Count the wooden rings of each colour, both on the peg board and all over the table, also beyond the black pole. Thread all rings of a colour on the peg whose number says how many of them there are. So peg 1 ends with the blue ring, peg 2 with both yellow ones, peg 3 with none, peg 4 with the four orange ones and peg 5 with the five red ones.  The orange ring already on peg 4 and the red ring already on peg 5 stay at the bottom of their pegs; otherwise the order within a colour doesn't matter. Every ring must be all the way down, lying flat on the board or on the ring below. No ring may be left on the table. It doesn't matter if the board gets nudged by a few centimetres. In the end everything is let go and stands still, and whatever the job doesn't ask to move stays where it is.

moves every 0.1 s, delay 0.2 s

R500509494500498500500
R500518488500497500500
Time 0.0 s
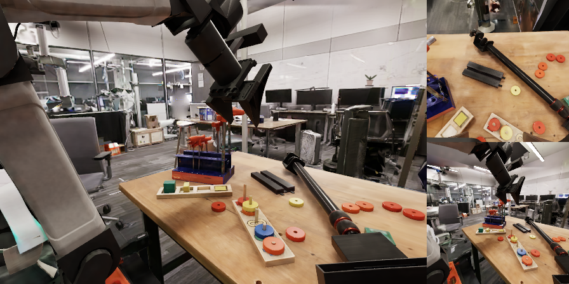C512 R517515373557569546563500422074

R498531480499491500500
R496543475498486502500
R496539482498485502500
R495539486499480501483
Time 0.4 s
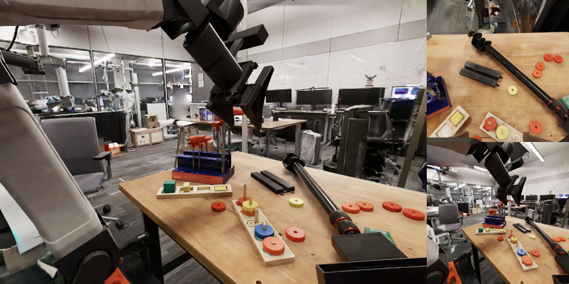C512 R517518368557567548564500423074

R495538488500476500483
R494531492500479500494
R494535492500478501507
R494537495500476500500
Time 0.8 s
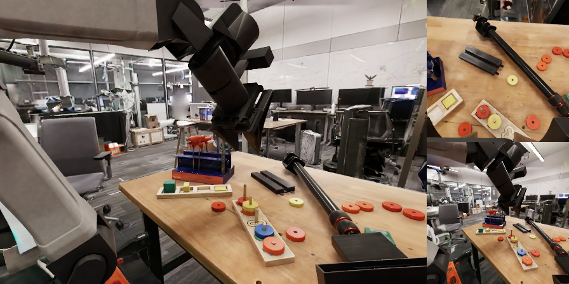C512 R517528361549568554573500432054

R493534497500479501500
R495536499500483502500
R496535506500485502500
R497539507500488503500
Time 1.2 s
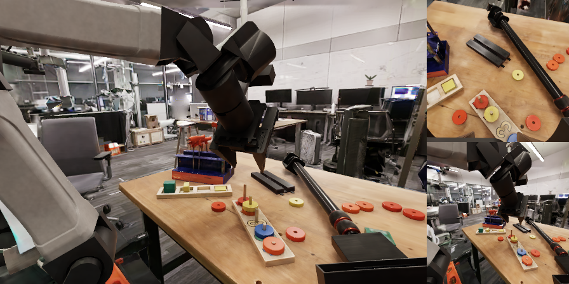C512 R517536357540567562585499447057

R498539505499490504500
R499533503499493504500
R500527503499495503500
R499525503500497503500
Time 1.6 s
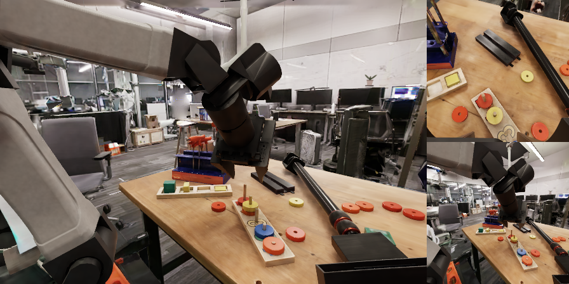C512 R517542359534567566589499455057

R498526504499497504500
R496527504499498505500
R496527505499498506500
R495527504499498506500
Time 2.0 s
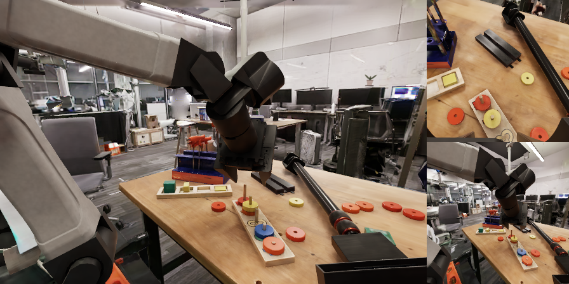C512 R519544360535566567590497456057

R494525503499498506500
R493522502499499506500
R492521502498499506500
R491520502498499507500
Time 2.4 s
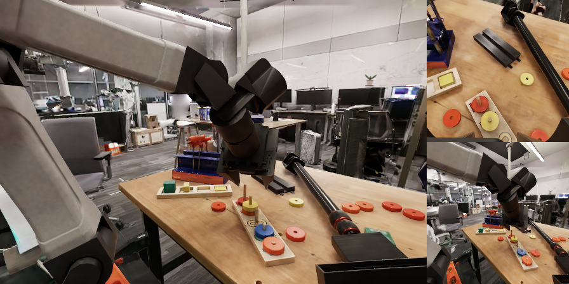C512 R519546361535566567590496456057

R491520501498499507500
R491521500498499507500
R492518499498499506500
R494512500499499505500
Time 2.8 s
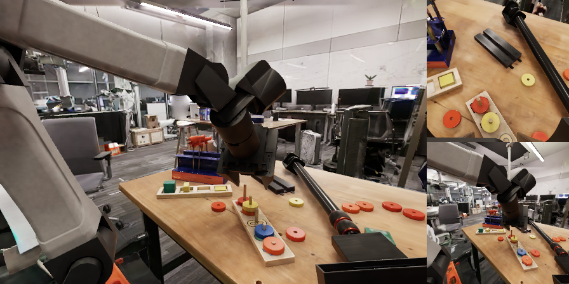C512 R519547361534566567590497457057

R497504501
R498501501
R498499501
R498499500
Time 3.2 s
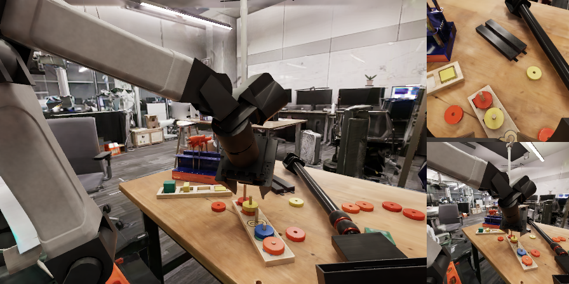C512 R518551361531568566591500457057

hold
hold
hold
hold
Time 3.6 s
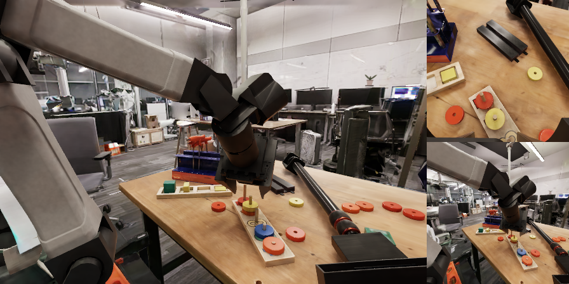C512 R518551361530568567591501458057

R499503501
R500506503
R500509505
R501513506
R504514506
R508513507500502498500
R510511507500503497500
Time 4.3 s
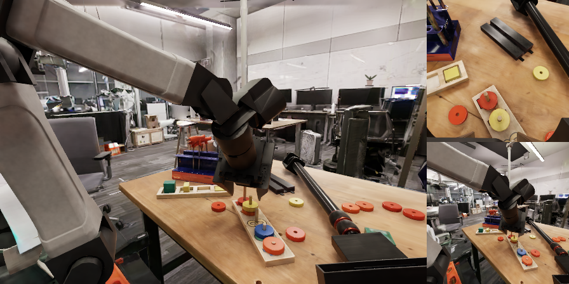C512 R516554363527569567592503460057

R512510507500503496500
R512507504500503496500
R512506503500503496500
R511506502500503496500
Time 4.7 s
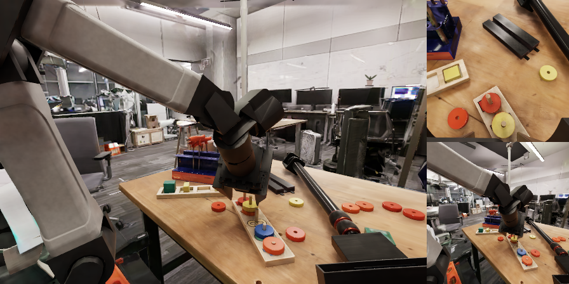C512 R516558365526569568592505461057

R511507503499503496500
R510508503499503497500
R510508503499503497500
R509507501499504496500
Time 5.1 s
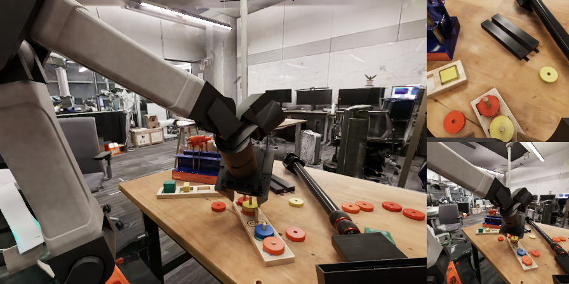C512 R517559366526569568592504461057

R509506501499504496500
R509504500499503496500
R510502500499503496500
R509501499499503497500
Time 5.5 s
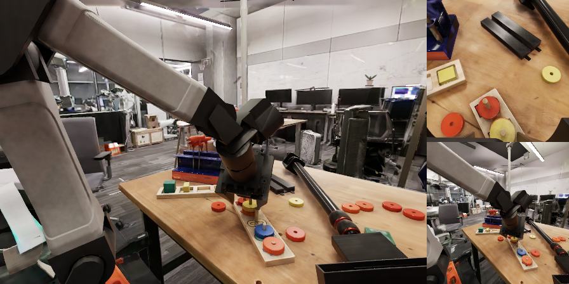C512 R517561367526569568592504460057

R509501499499503497500
R508501498499503497500
R508501499499503497500
R507501499499503497500
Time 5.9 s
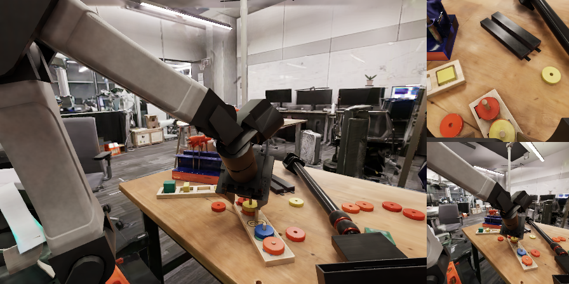C512 R517561367527568568592504460057

R505501499499502498500
R502501499
hold
hold
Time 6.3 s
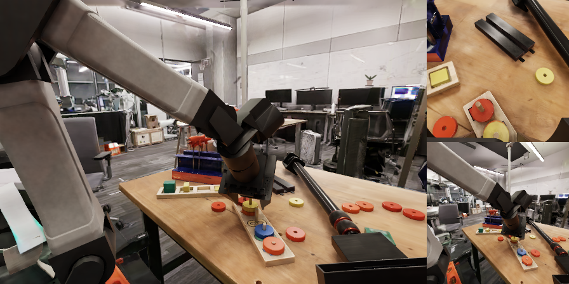C512 R519561367530568567591501458057

hold
hold
R499500500500500500460
R499500500500500500460
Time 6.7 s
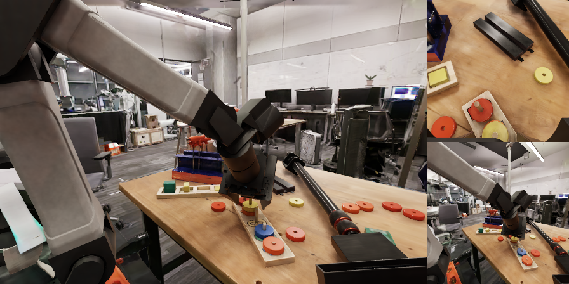C512 R520561367531568566591500458057

R499500500500500500460
R500500500500500500468
R500500500500500500468
R500500500501500500468
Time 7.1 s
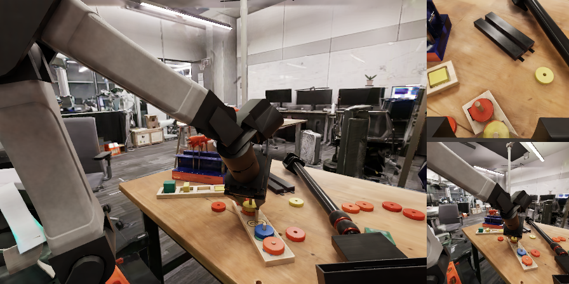C512 R519561367530568566591500458032

hold
hold
hold
hold
R499488499
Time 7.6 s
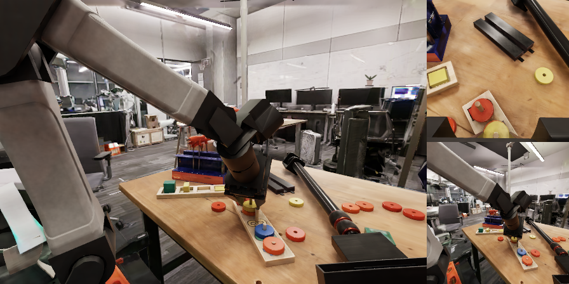C512 R520561367531568566591500458032

R499477499
R499465500
R499452501
R488450495501505499490
R475455487501511499490
R473470486500510501490
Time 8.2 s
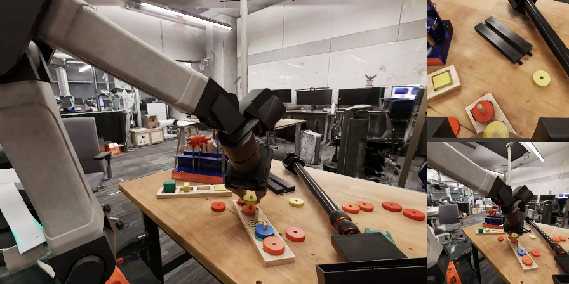C512 R520553367531568566590501457032

R467488483499514503490
R462507478497517506490
R459514476496518506490
R461515476497520505490
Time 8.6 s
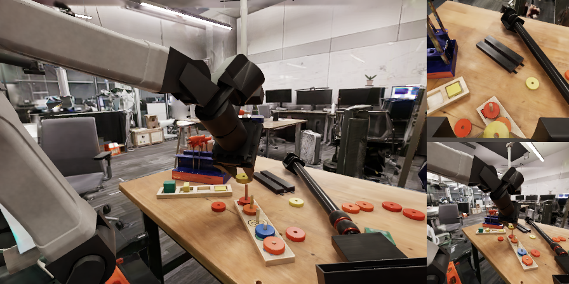C512 R512545364541565564585499447032

R466516477498522503490
R467521476498522503490
R476526480498519503490
R486527483498516502490
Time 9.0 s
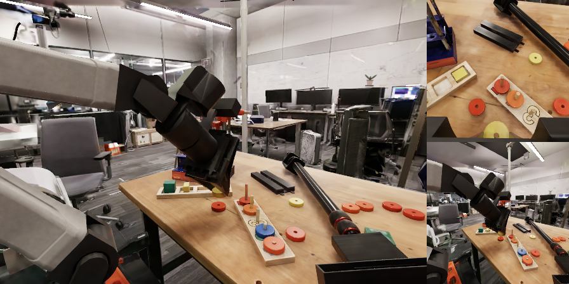C512 R501550360548566558577500436032

R493526487498513502490
R497519492499511500490
R503506498501508497490
R507500502503505495490
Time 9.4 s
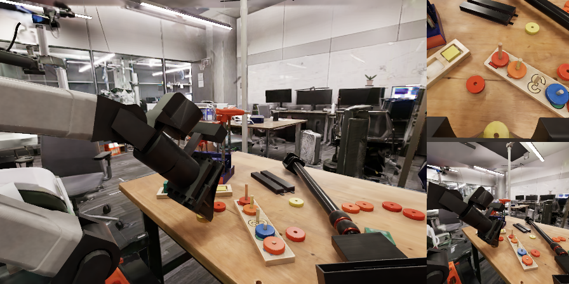C512 R493561355551571549568501427032

R509498503503504495490
R508500503503503495490
R507500503502502496490
R507500504502501496490
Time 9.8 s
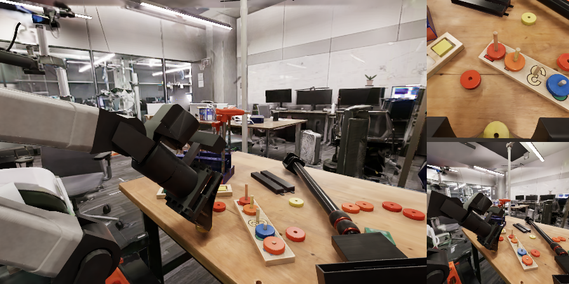C512 R493565354553571546565501424032

R507500504502501497490
R507502504502501497490
R506500503501501497490
R505498503
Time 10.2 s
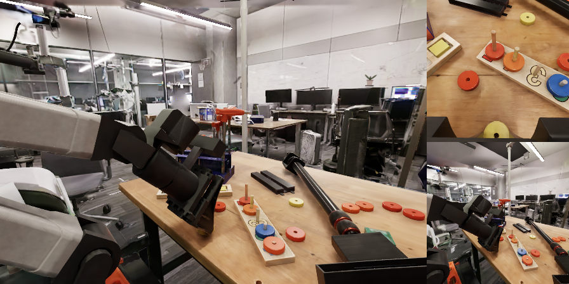C512 R494566355554570547565501424032

R504497501501501498515
R503498501501500499515
R502498500500500499514
R501498500
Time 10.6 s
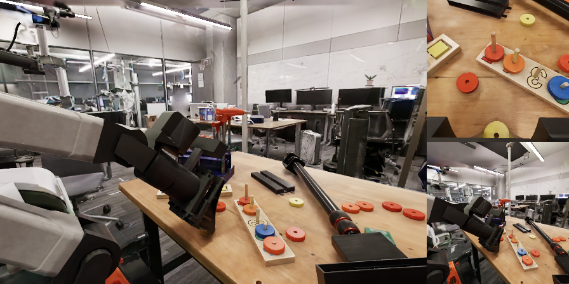C512 R495567356555569547564500424046

R501498501
R502498500
R502498500
R502498500
R501498500
R501498501
R501498501
R501498500
R502498500
R502498500
R501498501
R501498501
R501498500
R501498500
R501498501
hold
R501498500
R501486500
R501474501
R505461495500498500500
R508457487499496501500
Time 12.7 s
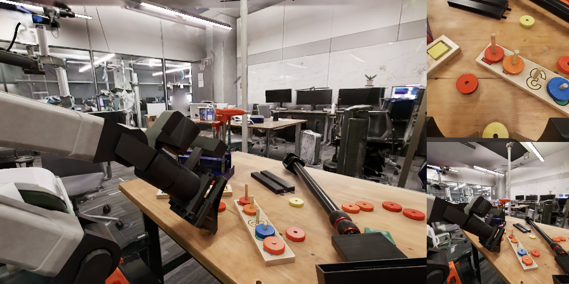C512 R496564356557567548564500424046

R511474474497492504511
R510494470496485507511
R507508471496480509506
R506513476498476510500
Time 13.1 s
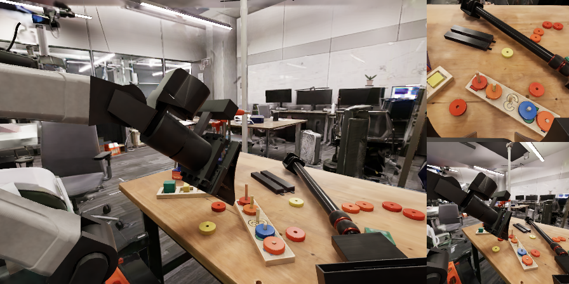C512 R505548351564561547562496421055

R508507482501473507500
R511501485503474504500
R512499489504475501500
R509501493504478501500
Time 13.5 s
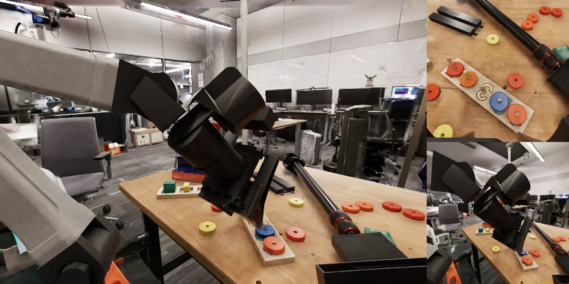C512 R514552338552570549570498429058

R504503496504481502500
R501503498504484502500
R500501500504487502500
R497503504504491502500
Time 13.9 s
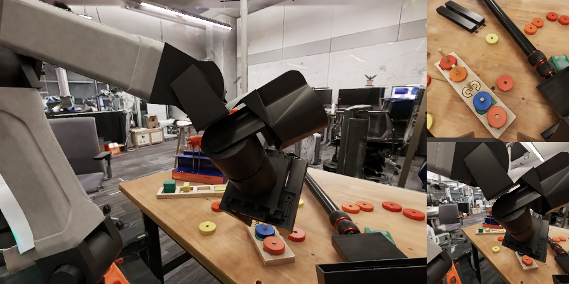C512 R521553332544569557581498441058

R494505508504494503500
R492507510504496504500
R493509511504497504500
R494512511504498504500
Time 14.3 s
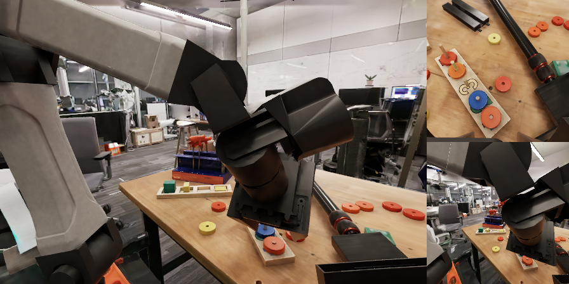C512 R523554331540569560585496447058

R495513512504498504500
R494512511504498504500
R492511509504499505500
R491509508504499505500
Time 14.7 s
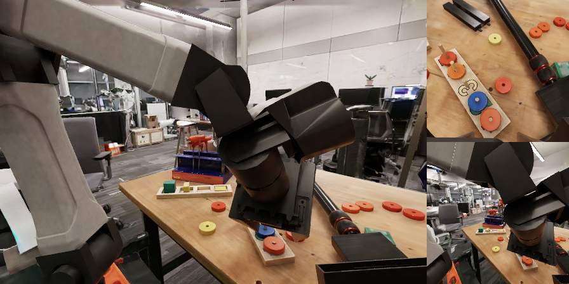C512 R524554332540569561586496448058

R491509508504499505500
R491509508504499505500
R491509508504499505500
R491508507504500504500
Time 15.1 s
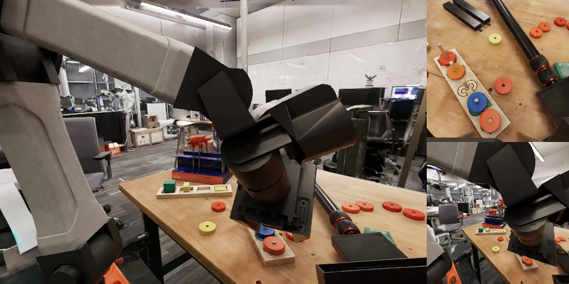C512 R524555332540569561586496449058

R494504505503500503500
R497501503
R500498501
hold
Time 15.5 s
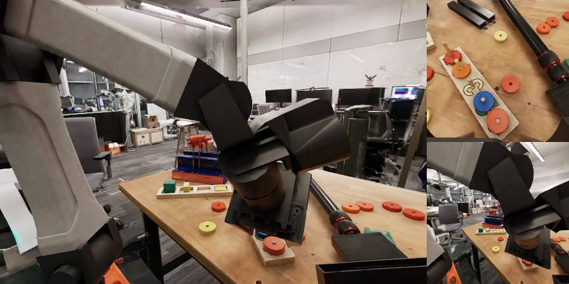C512 R522557334536568563586501449058

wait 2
R503503501
R505506503
R507510505
R506513505
